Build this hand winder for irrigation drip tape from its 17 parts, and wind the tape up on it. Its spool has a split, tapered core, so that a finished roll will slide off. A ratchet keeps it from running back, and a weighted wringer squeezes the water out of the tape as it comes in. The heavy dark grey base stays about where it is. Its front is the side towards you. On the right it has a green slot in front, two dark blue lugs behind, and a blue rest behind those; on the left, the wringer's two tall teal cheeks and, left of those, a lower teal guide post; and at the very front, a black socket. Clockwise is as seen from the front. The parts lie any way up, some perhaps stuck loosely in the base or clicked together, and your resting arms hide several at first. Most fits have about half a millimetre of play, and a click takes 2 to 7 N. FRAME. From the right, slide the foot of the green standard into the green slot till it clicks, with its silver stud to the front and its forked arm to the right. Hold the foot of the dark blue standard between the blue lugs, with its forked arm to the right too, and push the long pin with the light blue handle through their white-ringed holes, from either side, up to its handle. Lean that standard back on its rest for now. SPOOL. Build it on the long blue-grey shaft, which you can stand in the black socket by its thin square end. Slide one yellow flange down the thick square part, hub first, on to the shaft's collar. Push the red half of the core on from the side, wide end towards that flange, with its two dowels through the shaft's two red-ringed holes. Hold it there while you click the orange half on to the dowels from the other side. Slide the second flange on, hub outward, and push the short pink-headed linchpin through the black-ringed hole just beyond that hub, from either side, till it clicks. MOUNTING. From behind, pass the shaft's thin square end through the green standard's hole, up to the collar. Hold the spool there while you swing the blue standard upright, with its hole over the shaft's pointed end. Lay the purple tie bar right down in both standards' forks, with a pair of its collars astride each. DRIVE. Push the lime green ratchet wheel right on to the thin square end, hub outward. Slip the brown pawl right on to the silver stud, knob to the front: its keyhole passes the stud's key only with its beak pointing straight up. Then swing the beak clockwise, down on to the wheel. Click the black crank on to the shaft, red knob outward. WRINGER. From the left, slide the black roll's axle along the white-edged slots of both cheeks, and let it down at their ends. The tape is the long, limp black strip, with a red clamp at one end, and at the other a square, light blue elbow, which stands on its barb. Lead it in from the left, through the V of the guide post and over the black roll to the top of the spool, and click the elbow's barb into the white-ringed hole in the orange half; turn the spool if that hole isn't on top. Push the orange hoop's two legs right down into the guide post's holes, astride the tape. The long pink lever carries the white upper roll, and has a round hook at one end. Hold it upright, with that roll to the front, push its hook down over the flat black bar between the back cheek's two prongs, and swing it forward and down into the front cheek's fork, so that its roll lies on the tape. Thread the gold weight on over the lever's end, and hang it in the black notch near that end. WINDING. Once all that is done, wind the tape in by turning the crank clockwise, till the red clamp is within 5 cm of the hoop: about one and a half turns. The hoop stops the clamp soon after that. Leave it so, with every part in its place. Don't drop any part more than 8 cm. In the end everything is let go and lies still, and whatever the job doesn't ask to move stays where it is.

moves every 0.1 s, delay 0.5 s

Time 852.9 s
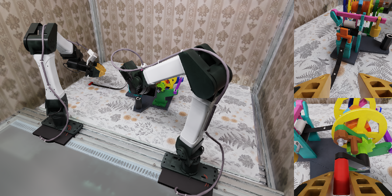C535 R510617431532550581592503462016 L442617473595530505506496400034

hold
hold
R502499498
R505498496499499499500
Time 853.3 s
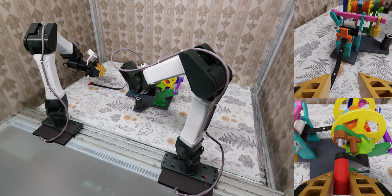C535 R510617431533549581592502461015 L442617473595530505506496400034

R507496495
R509494494
R511491494500499501500
R514489494
R516491493501499502500
R517492493502498503500
R518494493502498503500
R518496493502498503500
R516500495502498504500
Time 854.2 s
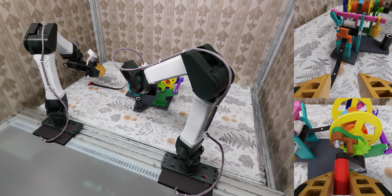C535 R512616430533549580592501461015 L442617473595530505506496400034

R515502495503498504500
R515505496503497505500
R514508496504497505500
R511512498504497505500
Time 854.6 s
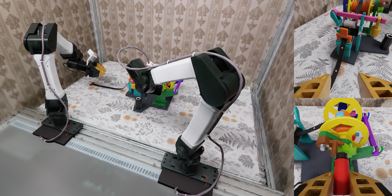C535 R518614428534549580592500461015 L442617473595530505506496400034

R507515500504497505500
R505516502505498505500
R503517502506498506500
R500517504506499506500
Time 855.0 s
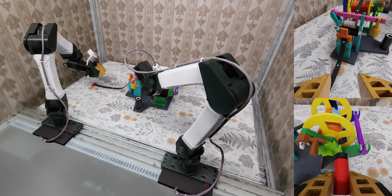C535 R525616425535549580592499460015 L442617473595530505506496400034

R498518504505499505500
R495518505504499504500
R494517505503499503500
R492513506504500503500
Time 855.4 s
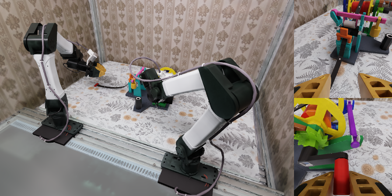C535 R530624423536550579592498460015 L442617473595530505506496400034

R491511506504500503500
R491510505504500503500
R490509505504501504500
R489508504504501504500
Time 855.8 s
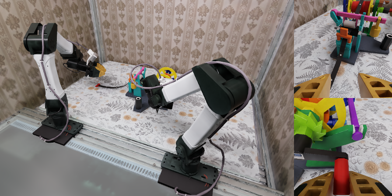C535 R530630424535550580592500460015 L442617473595530505506496400034

R488508504504501504500
R488508504502501503500
R487509504
R484508504500500502500
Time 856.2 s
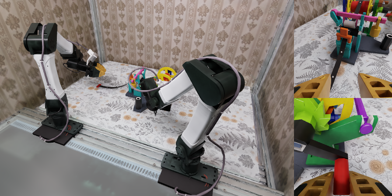C535 R528634425535550579592499460015 L442617473595530505506496400034

R482507504
R478504506
R475501506499499502500
R474496507
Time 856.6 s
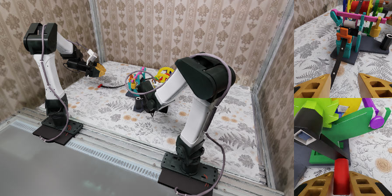C535 R525637426535549580592499460015 L442617473595530505506496400034

R473491507500499503500
R475483507501499504500
R475475508503499505500
R478469508504500505500
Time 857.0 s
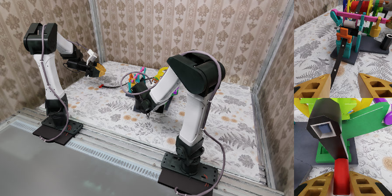C535 R521639428537549579591498459015 L442617473595530505506496400034

R480464508505500505500
R486460507506501504500
R494458504505501503500
R501459500505501503500
